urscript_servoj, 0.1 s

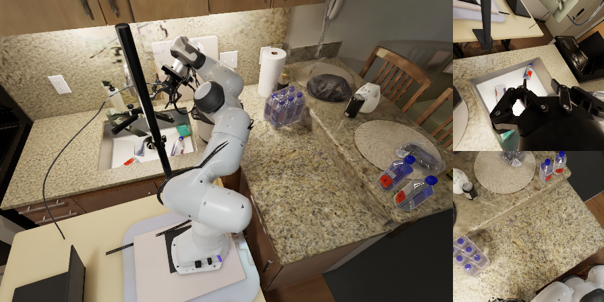R joints 52 68 61 -57 -8 85 34, -72 676 114, -69 -33 -64, -70 52 49, 66. Camera -39 -301 827, 20 62 -76, 95 -31 0
servoj([0.9026, 1.1928, 1.0718, -0.9899, -0.1423, 1.4893, 0.5883])
rq_move(62)

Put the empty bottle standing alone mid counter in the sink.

servoj([0.9080, 1.1956, 1.0699, -0.9827, -0.1442, 1.4885, 0.5866])
rq_move(63)
